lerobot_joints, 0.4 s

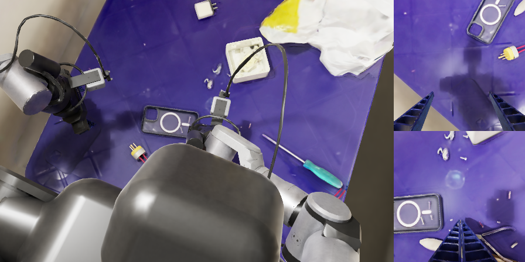R joints -48 -11 75 -69 -17 56 -16, 359 45 39, 43 17 -88, 19 -98 -10, 4. L joints -9 76 -40 -101 71 37 113, 286 354 113, 24 -24 -94, -72 -69 -1, 95. Camera 52 -35 1284, 23 9 -97, 37 -93 0
{"right_j1.pos": -48.2, "right_j2.pos": -10.8, "right_j3.pos": 75.2, "right_j4.pos": -68.8, "right_j5.pos": -17.3, "right_j6.pos": 55.6, "right_j7.pos": -15.6, "right_grip.pos": 4, "left_j1.pos": -9.0, "left_j2.pos": 76.0, "left_j3.pos": -40.0, "left_j4.pos": -101.0, "left_j5.pos": 71.0, "left_j6.pos": 37.5, "left_j7.pos": 113.3, "left_grip.pos": 92}

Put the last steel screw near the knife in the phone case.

{"right_j1.pos": -49.3, "right_j2.pos": -9.1, "right_j3.pos": 77.9, "right_j4.pos": -67.6, "right_j5.pos": -13.8, "right_j6.pos": 50.2, "right_j7.pos": -17.8, "right_grip.pos": 2, "left_j1.pos": -9.0, "left_j2.pos": 76.0, "left_j3.pos": -40.0, "left_j4.pos": -101.0, "left_j5.pos": 71.0, "left_j6.pos": 37.5, "left_j7.pos": 113.3, "left_grip.pos": 92}
